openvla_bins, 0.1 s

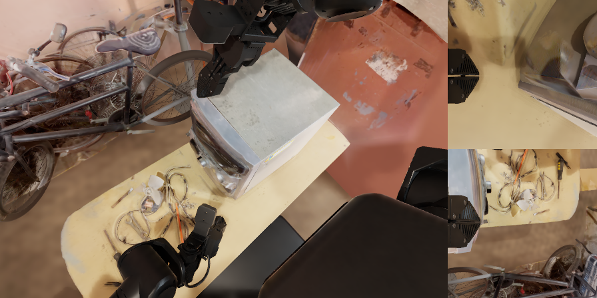R -46 -134 513, -49 42 77, -49 -86 15, 0. L -15 247 751, 24 -5 97, 92 32 -21, 2. Camera 816, 0 -42 -91

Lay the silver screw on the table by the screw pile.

128 128 128 128 128 128 0 120 122 130 119 126 113 0
